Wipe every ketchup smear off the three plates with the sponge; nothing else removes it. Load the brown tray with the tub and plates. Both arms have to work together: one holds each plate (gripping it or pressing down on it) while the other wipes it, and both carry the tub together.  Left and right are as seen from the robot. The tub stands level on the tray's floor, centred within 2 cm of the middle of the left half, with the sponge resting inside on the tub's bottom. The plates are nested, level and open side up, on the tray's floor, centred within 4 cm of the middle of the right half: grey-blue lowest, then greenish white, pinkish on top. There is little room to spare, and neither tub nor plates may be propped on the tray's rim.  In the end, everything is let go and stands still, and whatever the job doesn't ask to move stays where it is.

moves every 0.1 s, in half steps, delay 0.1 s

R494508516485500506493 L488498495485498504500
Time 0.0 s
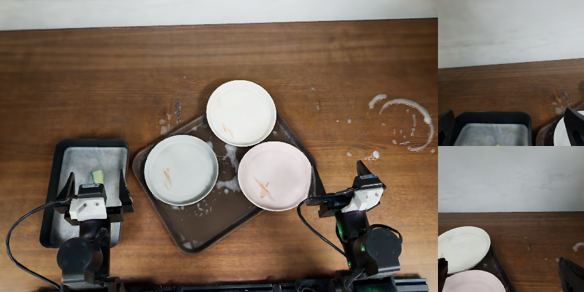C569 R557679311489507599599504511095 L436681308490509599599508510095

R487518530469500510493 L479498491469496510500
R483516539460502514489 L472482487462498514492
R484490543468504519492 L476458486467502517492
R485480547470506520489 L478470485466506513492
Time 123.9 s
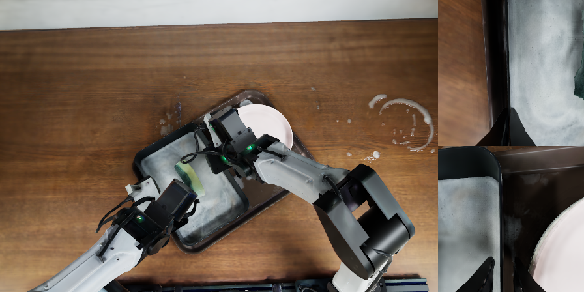C569 R495719331464588533584515551018 L467718291499595530584484552003

R486434512 L503504495
R481402523508498506500 L503502495498500499532
R480376526513500509500 L503500495498500499532
R478362526516500513500 L498498500502500500519
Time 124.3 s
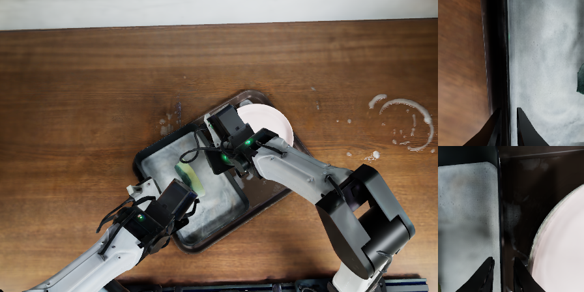C569 R496717329469591526585515551018 L468719290501596527584485552024

R492356518517500510500 L496496507
R509362510514500507500 L494494508505498503500
R514378505514500505500 L494496508505498503500
R529398499515500500500 L496488509505498503500
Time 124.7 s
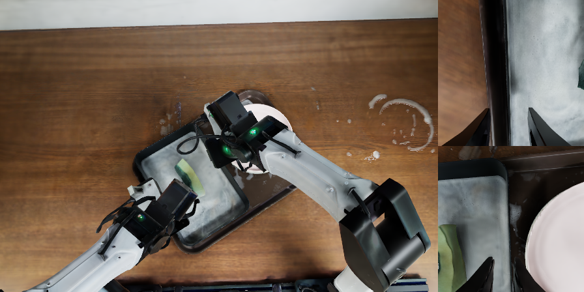C569 R497703328469592526585515550018 L468719289502597526584485552033

R551418491513500495500 L497482511505498503500
R562430486511500493500 L501476512
R570440482512500489500 L507460519506498499500
R578452474509500485500 L512444524510498498500
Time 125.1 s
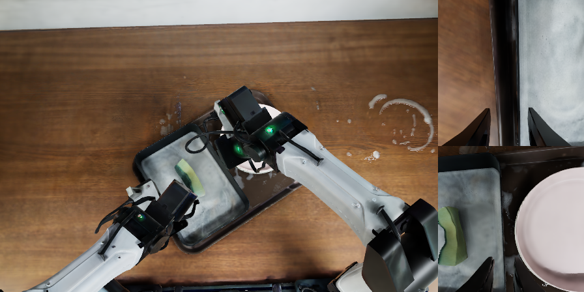C569 R504695325472593526586512550018 L467719288499597524584488552033

R577460472506500484500 L513440526509498496500
R574476475509500485500 L509424518509498496500
R567490479509498487500 L506416509509498496500
R562500478507498486500 L508412508511498493500
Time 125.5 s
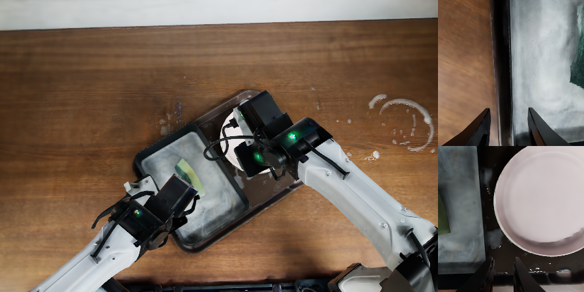C569 R516693319480595525587505549018 L467711288498597524585489552033

R543492489506498490500 L511434512511498493500
R526496495507498494500 L507448504509498496500
R515498502510498498500 L504456493507498496500
R511502503510498499500 L504454491507498496500
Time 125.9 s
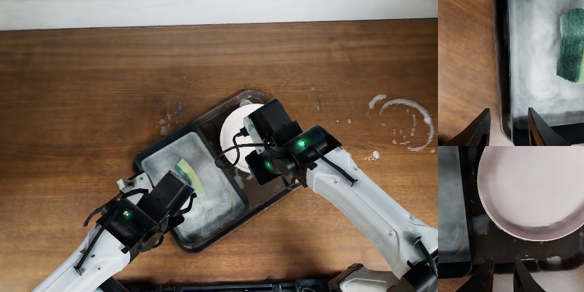C569 R522697316485596523587502549018 L466703287498597525584488552033

R508498506511500501500 L507456496509496494500
R508492508511500501500 L508462498509496494500
R508490508511500501500 L508466498509496496500
R506488509511500501500 L506466500507498496500
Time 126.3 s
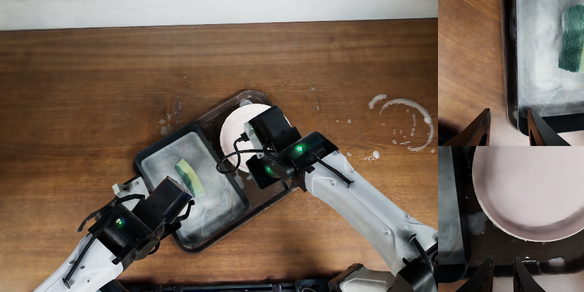C569 R522701315486596523587501549018 L465699284498597525584488552033

R506488509511500501500 L506466500507498496500
R506486509511500501500 L506466500507498496500
R506484509511498501500 L507470502507498494500
R505480511511498501500 L508474506509498494500
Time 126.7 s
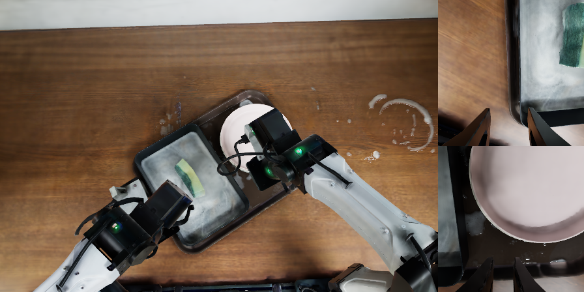C569 R523703315486596523587501549018 L465697283498597525584488552033

R505478511511500501500 L508478508507498496500
R503476512511500501500 L508480506507498496500
R503476512509500502500 L508482508505498497500
R503476512509500502500 L508482508505498497500
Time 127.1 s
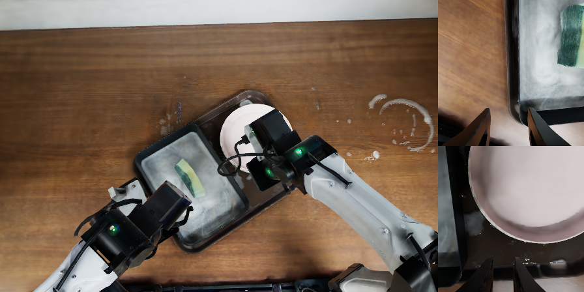C569 R523703315486596523587501550018 L465696283499597526584487552033

R503476512509500502500 L506484507
R502478510509500502500 L503492503
R500480508509498502500 L502496501
R500488506
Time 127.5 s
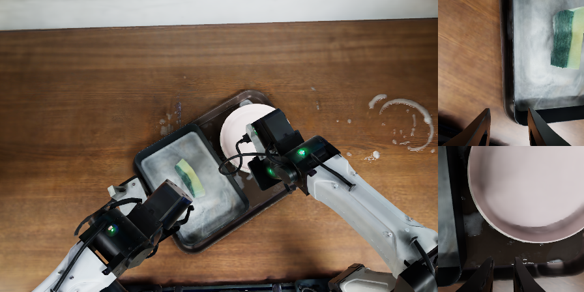C569 R523701315485596526587500550018 L466694284500596528584485553033

R499494504
hold
hold
hold
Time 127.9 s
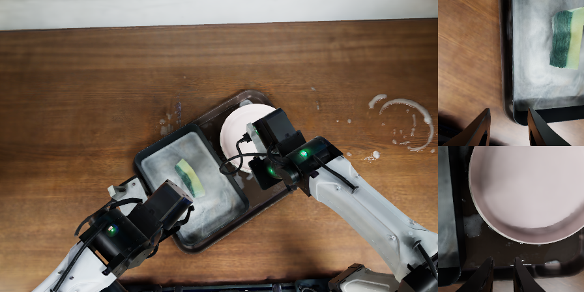C569 R523700316485595527586499550018 L466694284500596528583485553033

R511504528498504499494
R525508556495506497494
R530512575491508498500
R527524574487506497495
R526528570486504495495
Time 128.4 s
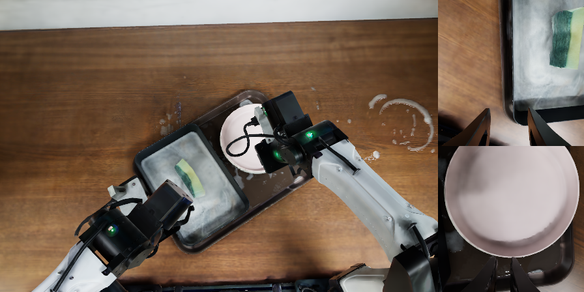C569 R528700326488595529589498545011 L466694284500596528583485553033

R524528568485502498500
R523536566485502498493
R523544564485504500493
R518548553485504500500
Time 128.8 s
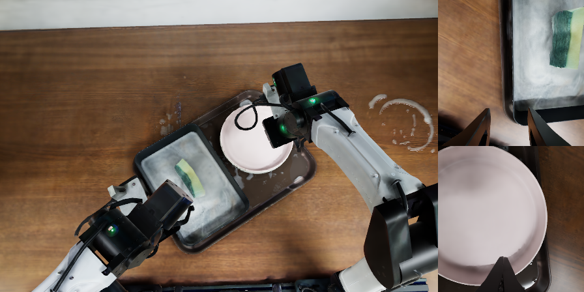C569 R534703339492596526591497540000 L466694284500596528583485553033

R508558531486500502500
R499562513488498501500
R493562504490496502500
R494560500490498502500
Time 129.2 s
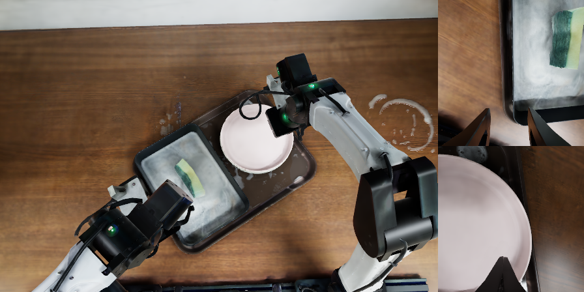C569 R537709346494597524592497539000 L466694284500596528583485553033

R497556488488498503500
R497558482486498502500
R496558478486498502500
R495558479486498502500
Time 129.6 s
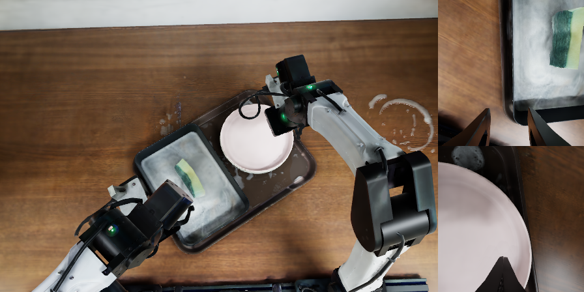C569 R537711348493596525592496539000 L466694284500596528583485553033

R496558476486498502500
R496558478486498502500
R496552478486498502500
R496550478486498502500
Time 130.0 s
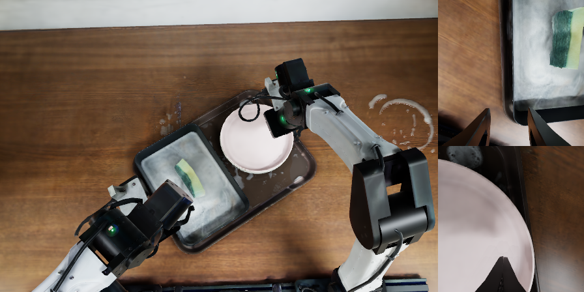C569 R537714348493596525592496539000 L466694284500596528583485553033

R496550478486498502500
R496548478486498502500
R496546476486500502500
R496540478486500502500
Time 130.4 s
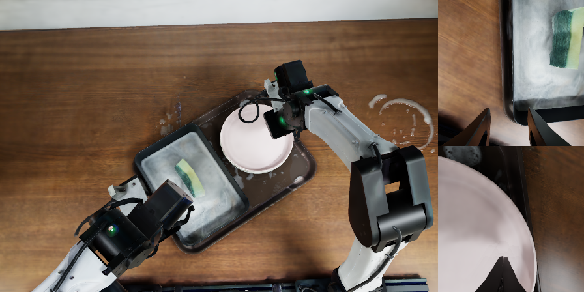C569 R537716348493597525592496539000 L466694284500596528583485553033

R496540478486500502500
R496538478486500502500
R496538478486500502500
R497532480488500501500
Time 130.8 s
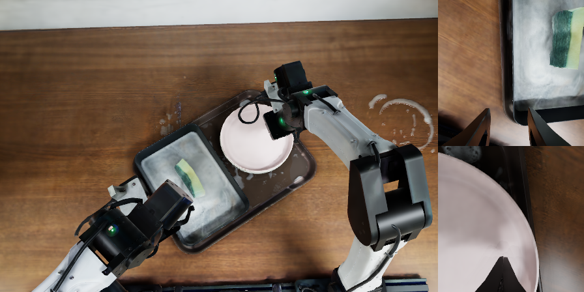C569 R537718347493597523592497540000 L466694284500596528583485553033

R497518486492500502500
R498508492
R499508494
R499506494
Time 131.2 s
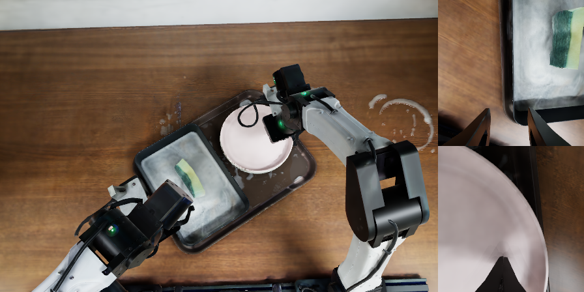C569 R536720346492598521592499540000 L466694284500596528583485553033

R501506496
R501506496
R501504496
R501504496
R501504496
R501504496
R500504498
R501504496
R501504498
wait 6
R500492502
R499482504
R497460511
R496440517
R489406515511500503500
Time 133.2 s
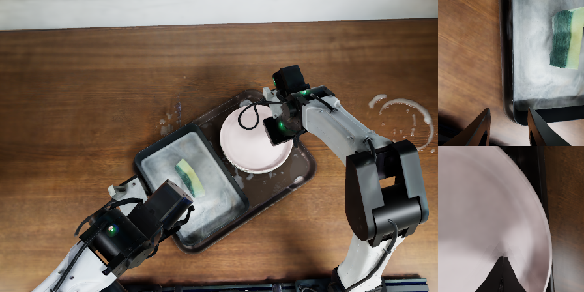C569 R537720342494599514592501540000 L466694284500596528583485553033

R485376512520498505500
R469378493527494508500
R457380484536492511500
R454402475535492509500
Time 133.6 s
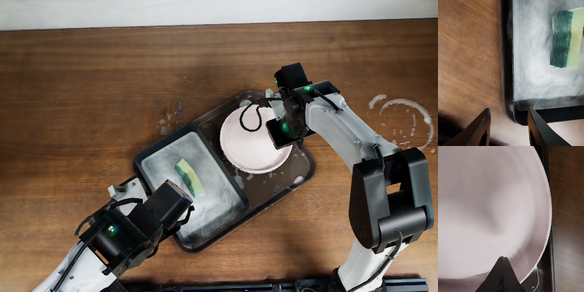C569 R537713337494599510592501540000 L466694284500596528583485553033

R455426460529492509500
R459438459527492508500
R460438463527494508500
R470438487527496508500
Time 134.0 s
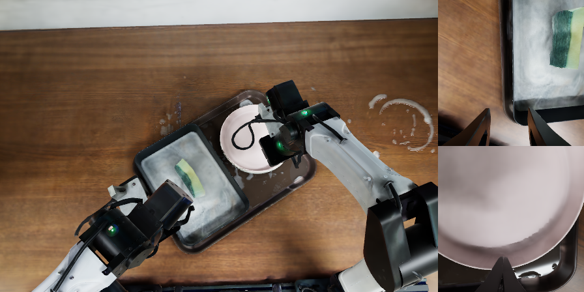C569 R531709326491599514589501545000 L466694284500596528583485553033

R474440494525498508500
R476444496525498508500
R474444494525496508500
R475442500525498508500
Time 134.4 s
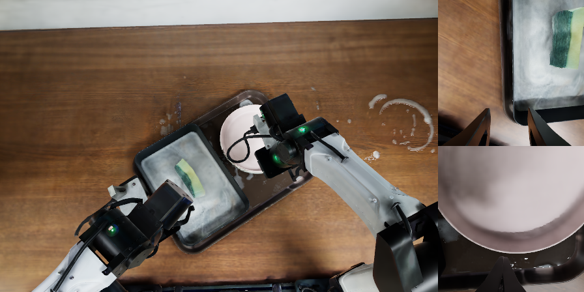C569 R528708320489598516588502547000 L466694284500596528583485553033

R479444505524498506500
R481446507524498506500
R482448509524498506500
R482448509524498506500
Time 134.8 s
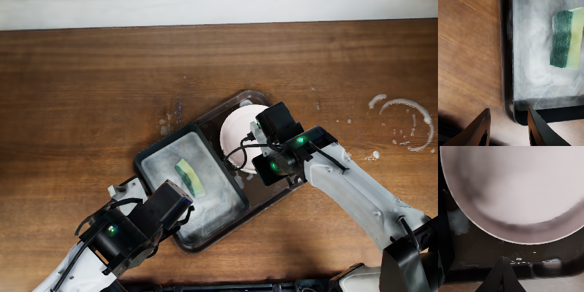C569 R527707316489598517588502548000 L466694284500596528583485553033

R482448509524498506500
R483448513522500507500
R487448520522500507500
R488448524522500507500
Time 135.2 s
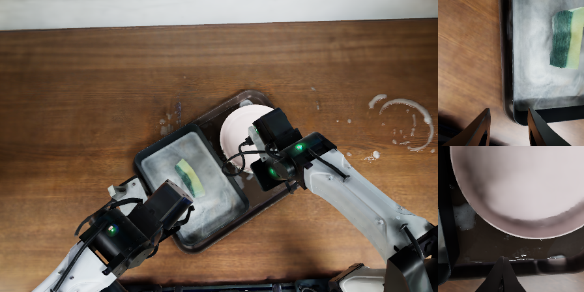C569 R526706314488598518587501549000 L466694284500596528583485553033

R488450524522500507500
R487450522522498507500
R487450522522498507500
R490456519518500506500
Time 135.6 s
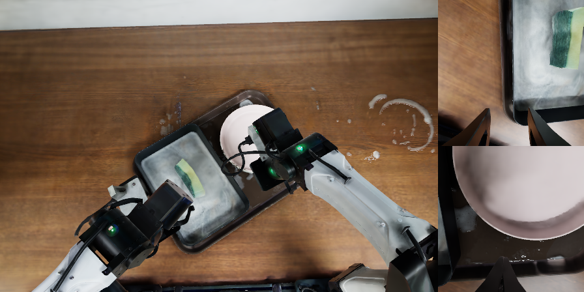C569 R525705315488597521587501549000 L466694284500596528583485553033

R494472516511500503500
R495482512507500502500
R495486512505500503500
R494486510
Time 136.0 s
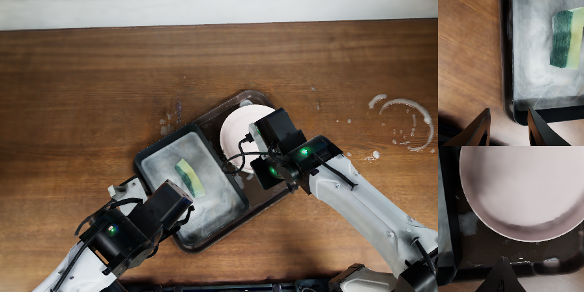C569 R525702316487596525587499549000 L466694284500596528583485553033

R496490507
R499494502
hold
hold
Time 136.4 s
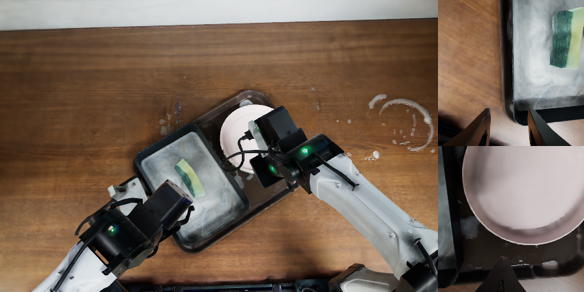C569 R524700317486595527587499549000 L466694284500596528583485553033

hold
hold
R500500500500500500540
R500500500500500500540
R500500500500500500522
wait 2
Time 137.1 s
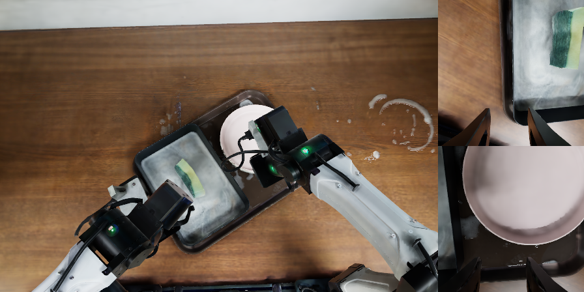C569 R524700317486595527587499549039 L466694284500596528583485553033

hold
hold
hold
hold
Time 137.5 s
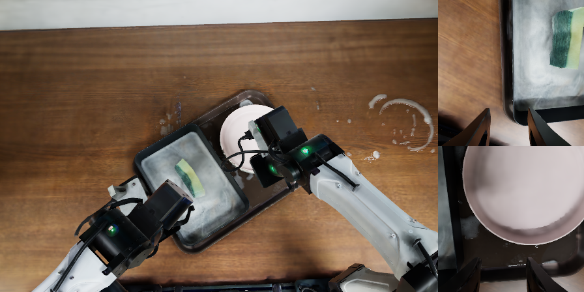C569 R524700317486595527587499549039 L466694284500596528583485553033

hold
hold
hold
hold
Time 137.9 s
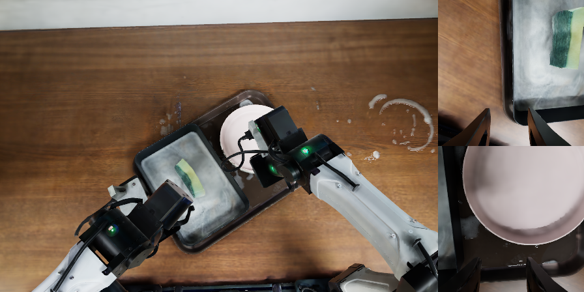C569 R524700317486595527587499549039 L466694284500596528583485553033

hold
hold
hold
hold
